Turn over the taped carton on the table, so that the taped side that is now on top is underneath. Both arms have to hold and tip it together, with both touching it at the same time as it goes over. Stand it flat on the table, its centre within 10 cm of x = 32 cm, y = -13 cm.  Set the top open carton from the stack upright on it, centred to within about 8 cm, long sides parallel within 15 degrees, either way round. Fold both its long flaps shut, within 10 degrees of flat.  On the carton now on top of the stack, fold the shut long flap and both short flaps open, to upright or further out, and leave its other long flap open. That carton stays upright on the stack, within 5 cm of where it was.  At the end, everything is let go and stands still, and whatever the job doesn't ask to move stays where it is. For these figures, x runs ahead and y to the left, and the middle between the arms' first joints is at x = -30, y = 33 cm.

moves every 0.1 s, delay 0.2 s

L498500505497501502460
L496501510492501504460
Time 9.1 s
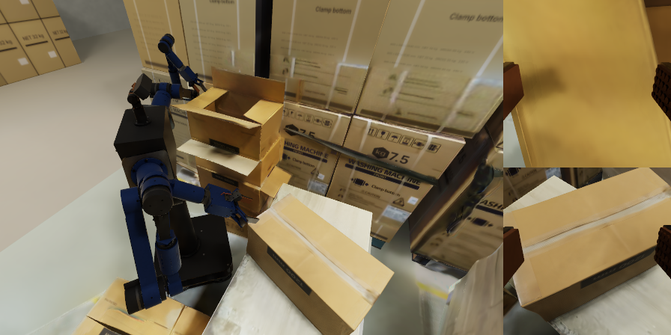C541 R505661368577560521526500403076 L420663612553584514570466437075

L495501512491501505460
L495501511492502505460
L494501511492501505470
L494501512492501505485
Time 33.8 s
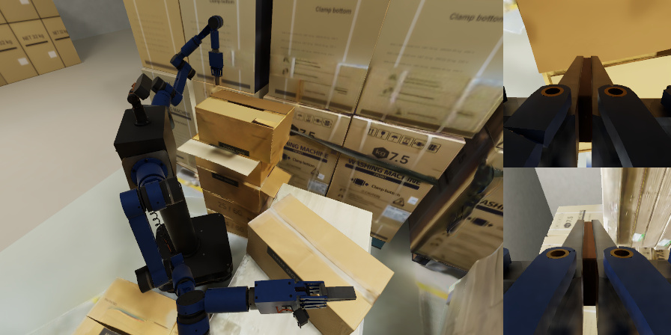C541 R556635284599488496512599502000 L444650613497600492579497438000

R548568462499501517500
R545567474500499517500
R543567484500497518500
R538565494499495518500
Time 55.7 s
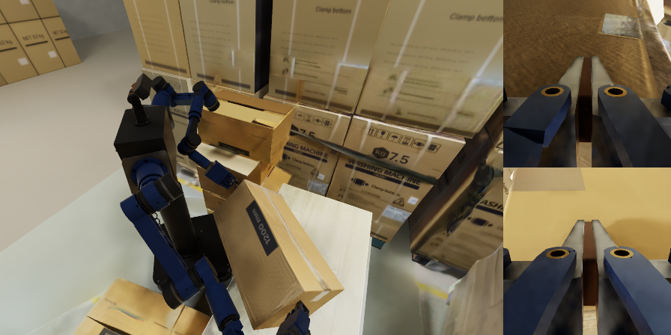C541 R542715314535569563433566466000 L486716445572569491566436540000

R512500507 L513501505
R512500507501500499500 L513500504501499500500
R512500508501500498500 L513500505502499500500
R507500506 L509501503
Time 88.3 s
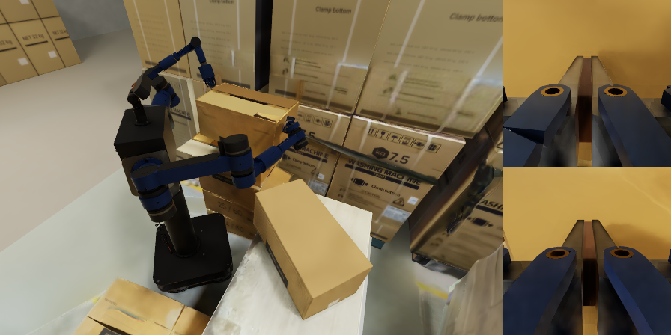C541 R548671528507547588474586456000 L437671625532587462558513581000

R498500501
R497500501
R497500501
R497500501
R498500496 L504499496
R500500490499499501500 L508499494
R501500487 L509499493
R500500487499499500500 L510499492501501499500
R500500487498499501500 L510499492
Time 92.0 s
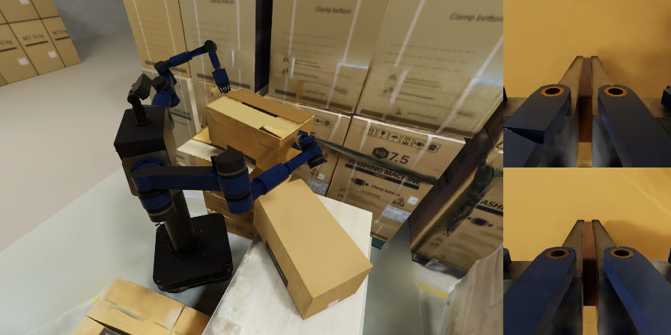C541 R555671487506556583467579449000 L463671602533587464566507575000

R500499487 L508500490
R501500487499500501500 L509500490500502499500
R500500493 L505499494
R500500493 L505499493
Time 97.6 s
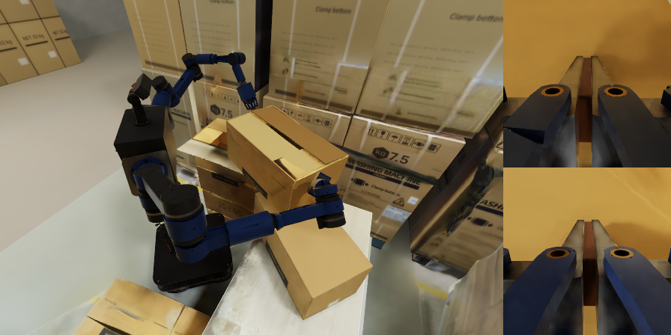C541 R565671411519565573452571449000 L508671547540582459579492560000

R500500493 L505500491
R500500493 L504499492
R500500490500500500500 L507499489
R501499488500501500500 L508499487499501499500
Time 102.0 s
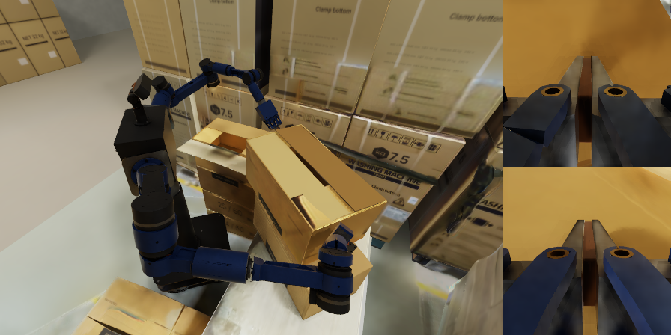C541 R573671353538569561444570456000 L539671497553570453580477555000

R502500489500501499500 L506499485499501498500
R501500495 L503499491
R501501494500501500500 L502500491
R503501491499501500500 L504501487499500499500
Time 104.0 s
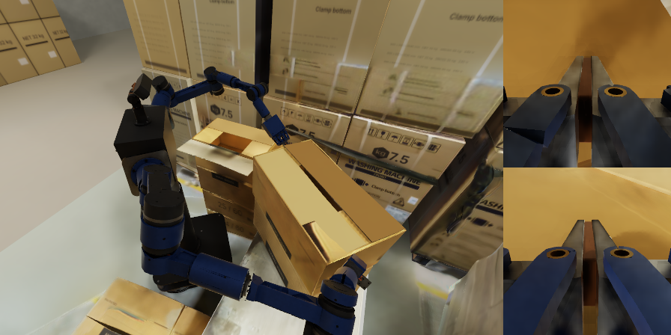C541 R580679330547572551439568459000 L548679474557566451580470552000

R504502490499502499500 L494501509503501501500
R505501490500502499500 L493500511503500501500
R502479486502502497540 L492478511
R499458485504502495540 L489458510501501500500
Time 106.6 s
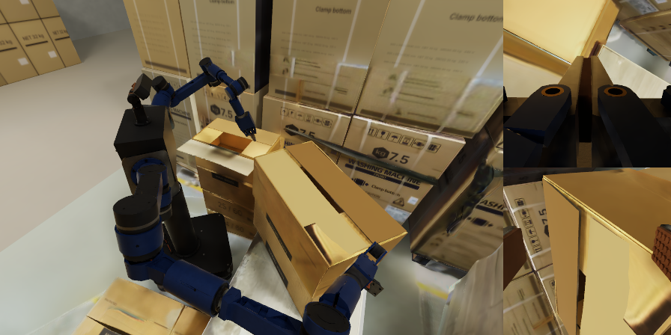C541 R575649320558558557448580470074 L501700535536590524593463498000

L496502510504500500500
hold
hold
hold
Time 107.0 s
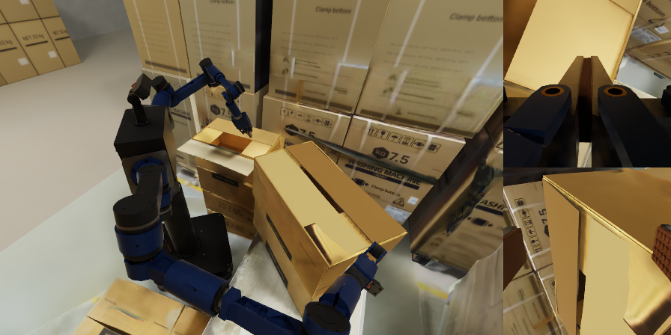C541 R575649320558558557448580470074 L499701542536588532593465493000

hold
L496506507503501501500
L487521526511503503500
L475535546520506506500
L464542558527508508500
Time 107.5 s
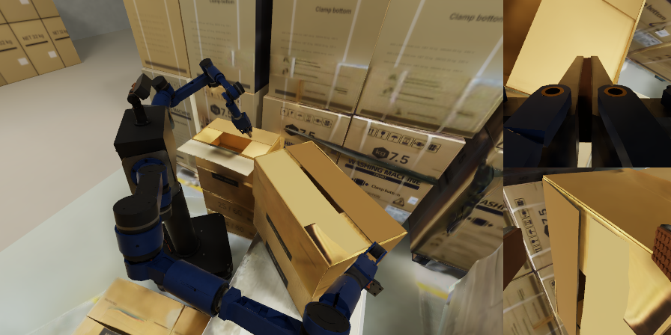C541 R575649320558558557448580470074 L496705548535586538594467489000

L460539559529510508500
L458531553527512507500
L459522543524512505500
L464514530519511504500
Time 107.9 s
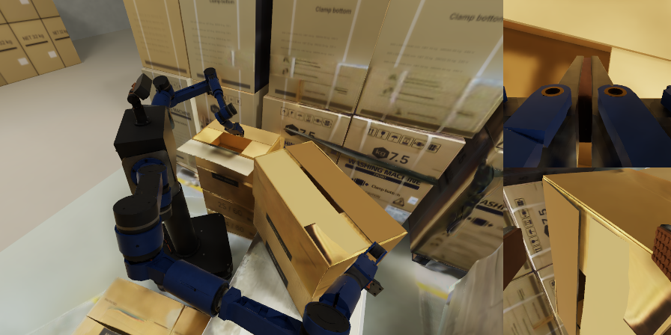C541 R575649320558558557448580470074 L480719573535567566593487465000

L471510519513508503500
L482505510507505502500
L494502503503502501500
hold
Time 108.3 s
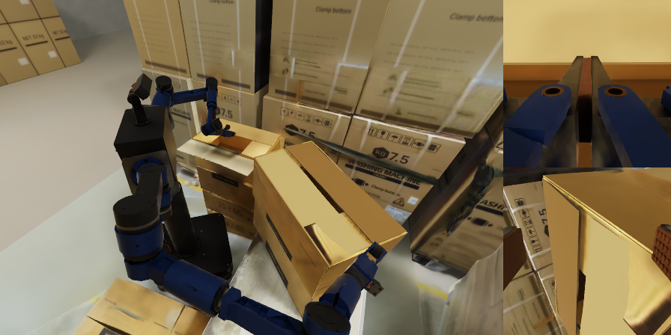C541 R575649320558558557448580470074 L468724582541554574588499452000

hold
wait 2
L501506501499499500500
L501512503498499501500
L501513503
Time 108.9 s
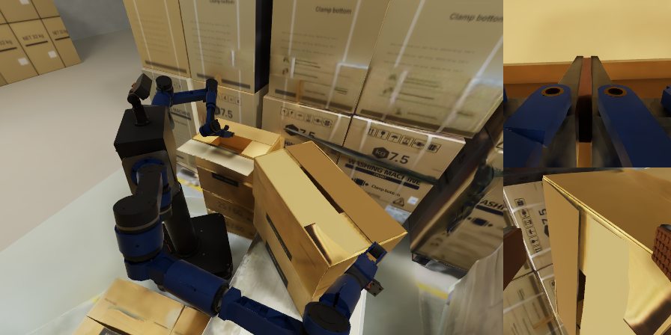C541 R575649320558558557448580470074 L468724583541553574588500452000

L501513503499499501500
L501514503
L501514503498499501500
L501514503
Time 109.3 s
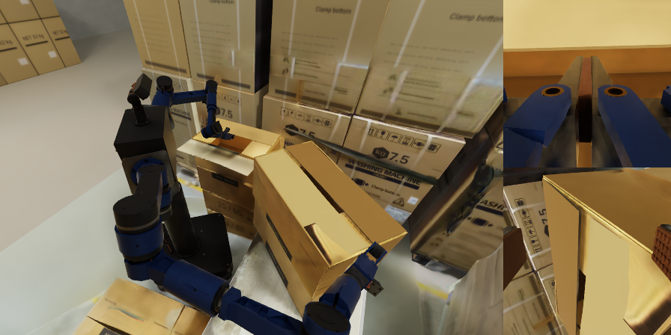C541 R575649320558558557448580470074 L469730583540555573588500453000

L501511504499499501500
L502509506
L504509508499499501500
L504509509
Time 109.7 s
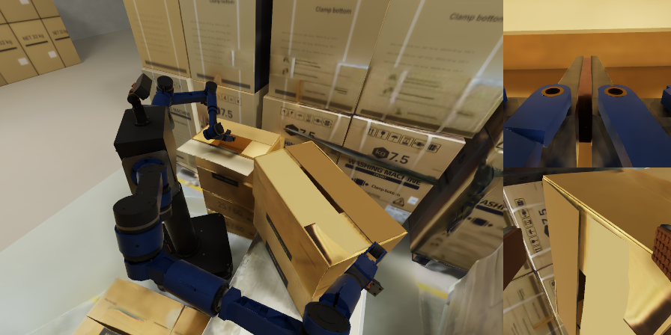C541 R575649320558558557448580470074 L470735585538557572588500453000

L505509510499499501500
L504509511
L504508511500499500500
L504509510499498501500
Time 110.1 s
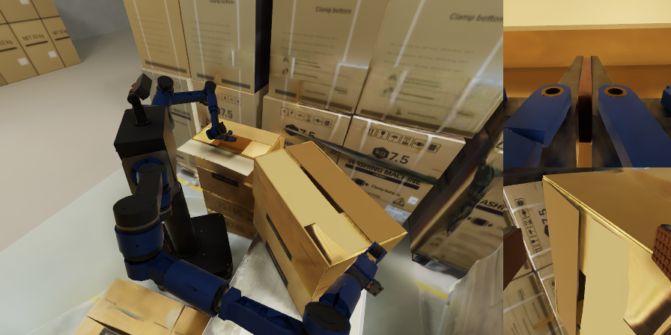C541 R575649320558558557448580470074 L472739589537559572589500454000

L503507507
L507491515502499499500
L513478525503498498500
L511467522503498497500
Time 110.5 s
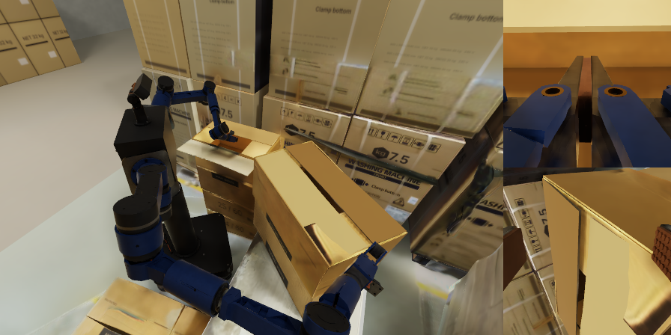C541 R575649320558558557448580470074 L474741593535559573590501456000

L507460515504499497500
L508460513504499498500
L508460514503499497500
L510463518503498497500
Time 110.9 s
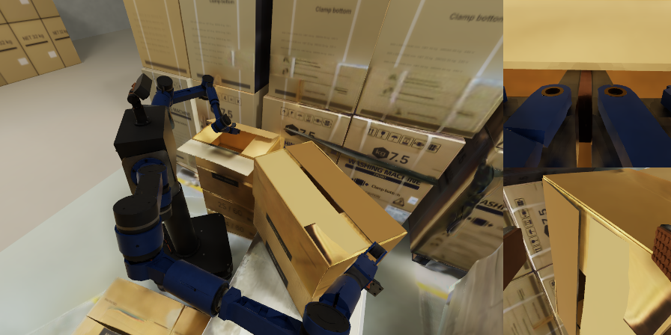C541 R575649320558558557448580470074 L478725601535554576591500458000

L512465522503498497500
L513471526502497498500
L514475529502497498500
L512483523502498498500
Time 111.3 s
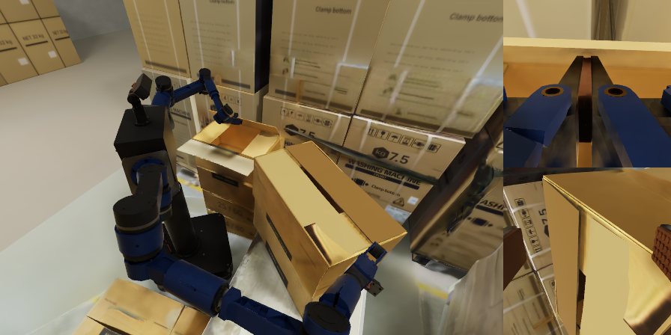C541 R575649320558558557448580470074 L483711610535549580592499460000

L507492516501498499500
L506496513
L506496512500499499500
L506495512
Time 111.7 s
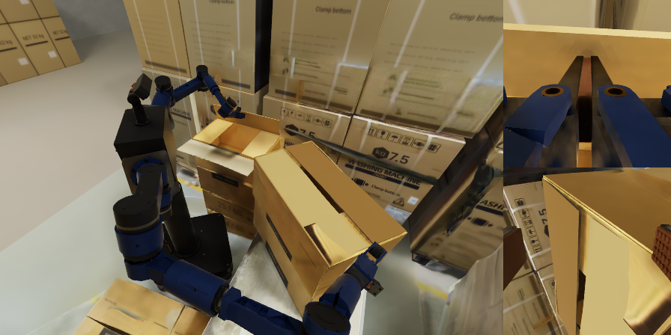C541 R575649320558558557448580470074 L486706618534548581593499463000

L506495512501499499500
L505496512
L506498512500499500500
L506500512
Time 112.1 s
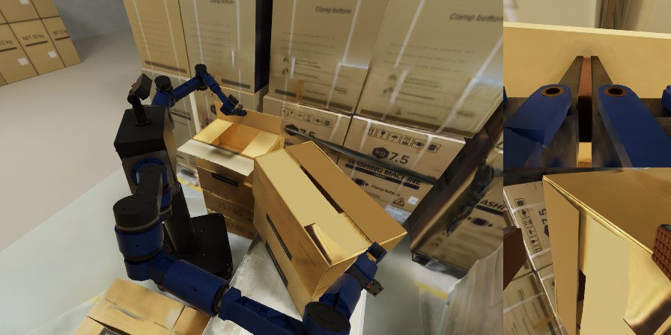C541 R575649320558558557448580470074 L489704623534547582593497463000

L506500513500498500500
L506500514
L506500513
L505500513500499499500
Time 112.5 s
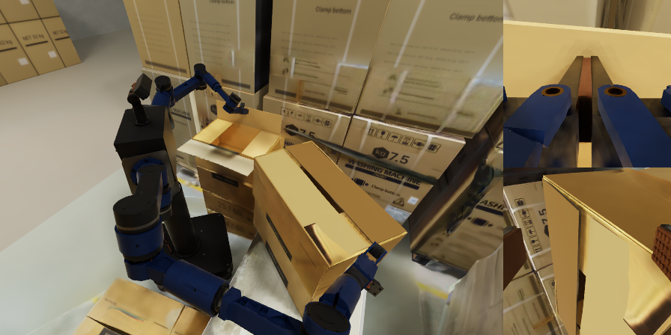C541 R575649320558558557448580470074 L492704628532547582594497465000

L506500512
L504501509
L498482497502500499500
L493462488503500498500
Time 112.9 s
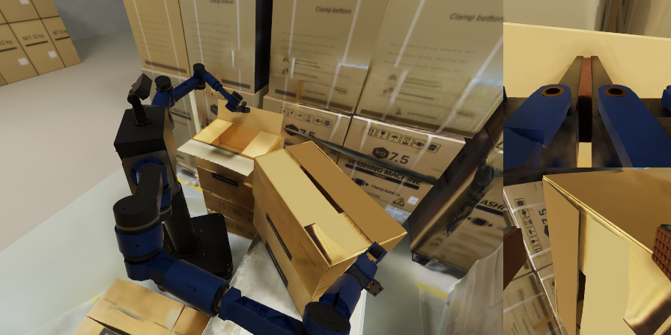C541 R575649320558558557448580470074 L494704633532547582594496466000

L494456484503500497500
L494456484503500498500
L497474490
L500493497
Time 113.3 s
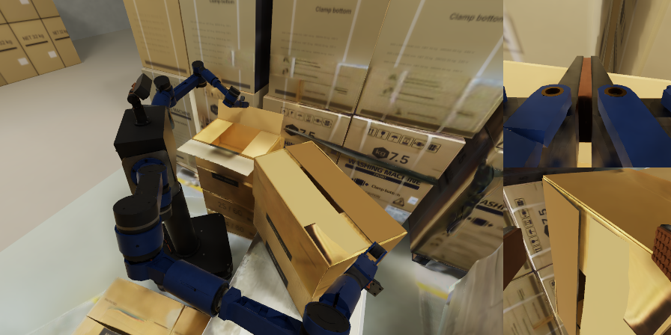C541 R575649320558558557448580470074 L491687628532542585594496466000

hold
hold
L502503498501502501500
L505511494502508505500
L508521487504516510500
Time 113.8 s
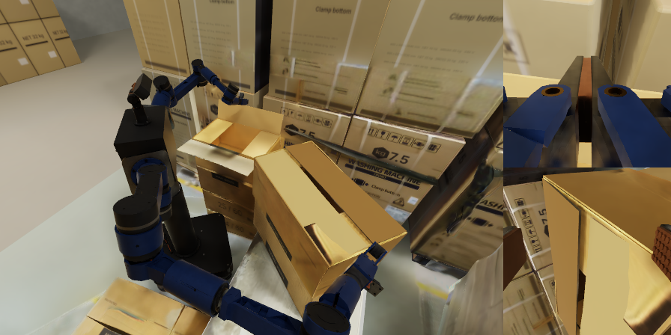C541 R575649320558558557448580470074 L491686627533541585594496465000

L509531479506523514500
L508539471507528518500
L503542462508532519500
L497544454508534519500
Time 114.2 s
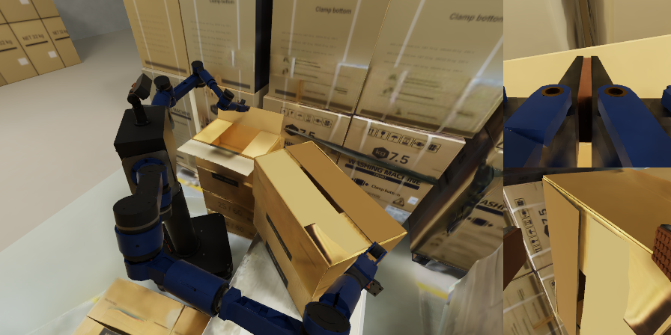C541 R575649320558558557448580470074 L496698617552544574575519436000

L490545448509535519500
L484539445509534516500
L478534445507531514500
L477527452506526511500
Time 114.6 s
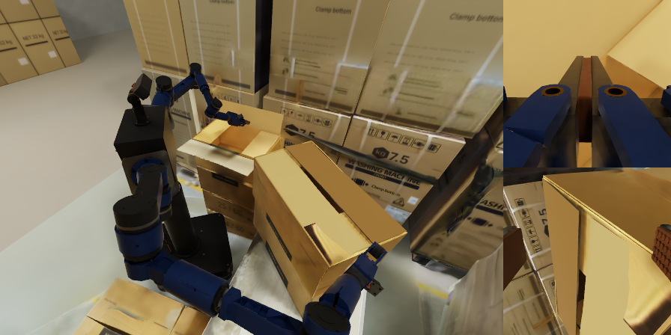C541 R575649320558558557448580470074 L492716594572553546524543413000

L481518463504520507500
L487511477502512504500
L495504493501504501500
hold
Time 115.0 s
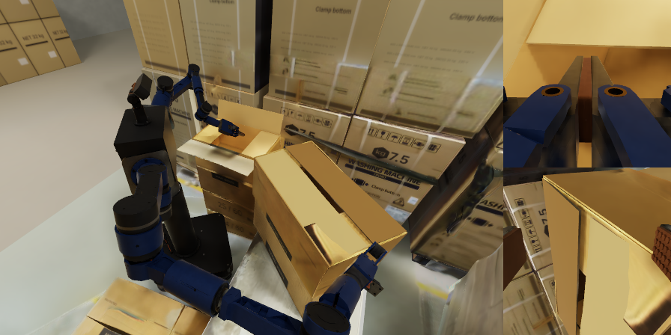C541 R575649320558558557448580470074 L485725578576559526491550414000

hold
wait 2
L501506499499501501500
L502512499499501502500
L503513500500500502500
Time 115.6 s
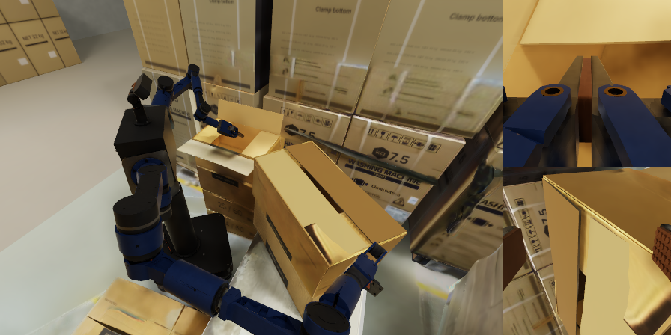C541 R575649320558558557448580470074 L485726577576560525489549414000

L503514499499500502500
L503514498499501502500
L503514499499501502500
L502514499499500503500
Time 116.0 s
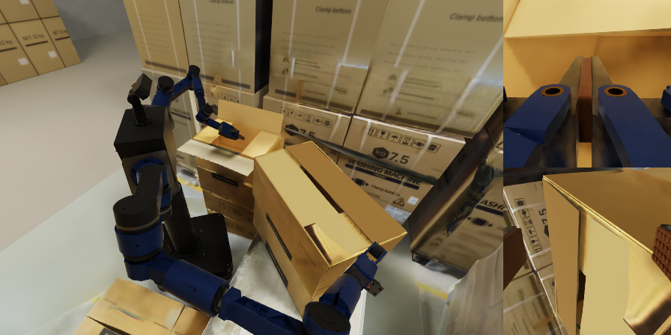C541 R575649320558558557448580470074 L486731578575562524488548413000

L502511499
L505509497499501501500
L508510496499502501500
L509509496499502501500
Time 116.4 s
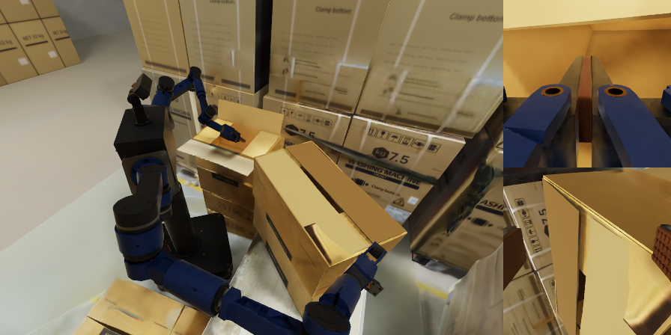C541 R575649320558558557448580470074 L488736577573564523486546413000

L509509495499502501500
L509509495499502502500
L509509495
L510509496499502501500
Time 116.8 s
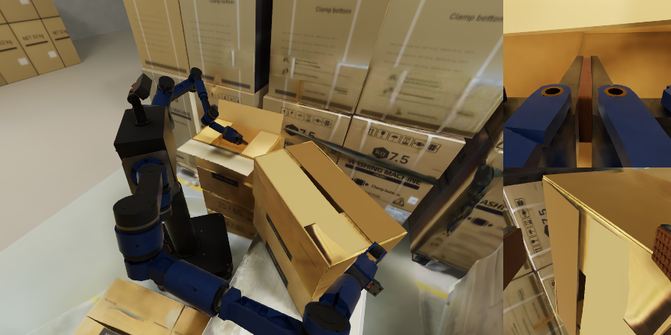C541 R575649320558558557448580470074 L491741575572566519482545412000

L506507496
L514491493500503497500
L525478486501505494500
L521468489501503493500
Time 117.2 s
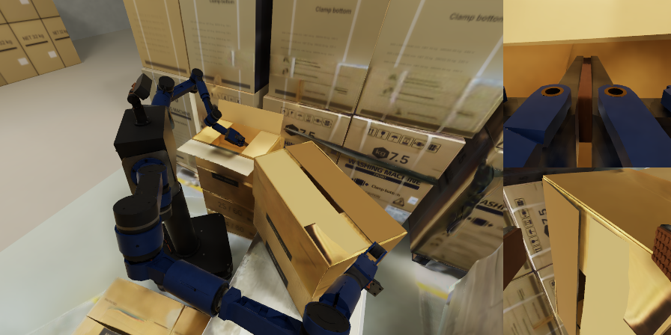C541 R575649320558558557448580470074 L496742573573566516479544413000

L514461492501502493500
L513459492500500494500
L515460493499498494500
L519463490498498494500
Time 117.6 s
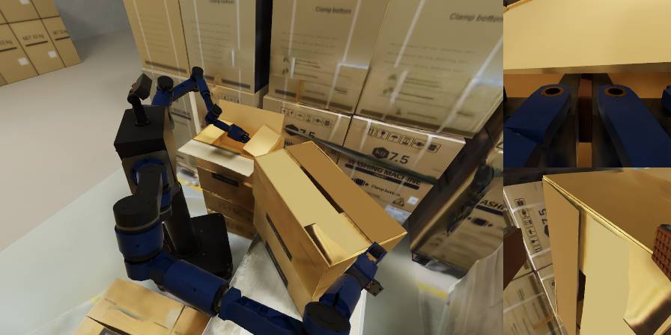C541 R575649320558558557448580470074 L504727568580558514481547414000

L522465488498498494500
L527469486498499494500
L529474484498500495500
L522484488498500497500
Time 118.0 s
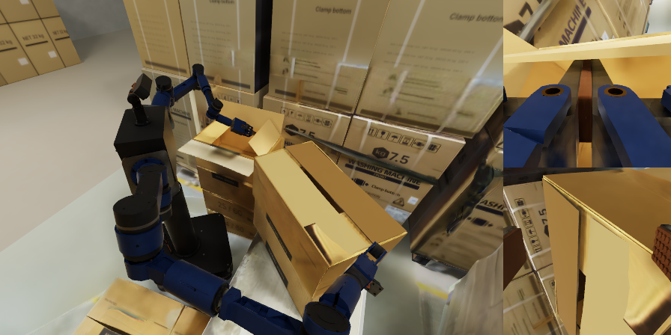C541 R575649320558558557448580470074 L513712564584552516488547413000

L514493491
L512496493499501499500
L512496493
L512496495499500499500
